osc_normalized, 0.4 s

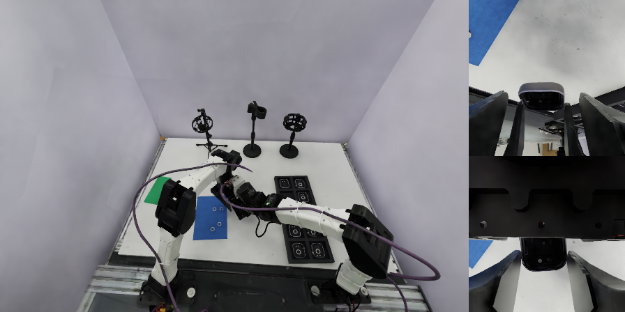R 287 37 92, 53 44 -72, 63 -77 0, 44. L 310 56 85, -13 -10 -99, 63 -78 -1, 70. Camera -77 43 832, 66 2 -75, 0 -100 -3

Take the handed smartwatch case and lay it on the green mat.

[0.004, 0.000, 0.002, 0.002, -0.003, 0.000, 1.00, 0.006, -0.007, -0.003, -0.003, -0.004, -0.002, 0.35]
